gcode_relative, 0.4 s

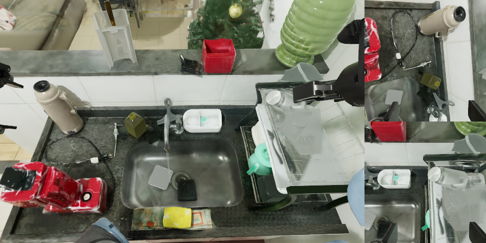R 373 -339 547, 49 -2 -87, -1 -100 2, 88. L 367 322 536, 46 -1 -89, 88 -11 45, 87. Camera 83 -30 901, 55 -2 -84, -3 -100 1

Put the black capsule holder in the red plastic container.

T1 G91 G1 X60.1 Y33.8 Z14.8 A-4.2 B5.1 C10.6 S87.6
T2 G91 G1 X-0.3 Y-0.2 Z-0.3 A0.0 B0.0 C0.0 S87.2
